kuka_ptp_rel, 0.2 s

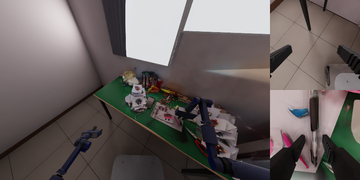R joints -58 79 100 -93 9 109 8, 535 -431 14, 1 0 -100, -30 -95 0, 31. L joints 75 88 -78 -81 8 45 -17, 463 437 -138, 56 1 -83, 1 -100 0, 82. Base. Camera 176 -1 746, 72 3 -69, 2 -100 -2

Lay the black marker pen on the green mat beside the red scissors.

R: PTP_REL {A1 0.00, A2 0.00, A3 0.00, A4 0.00, A5 -0.06, A6 0.01, A7 0.00}
R: GRIP(25.6)
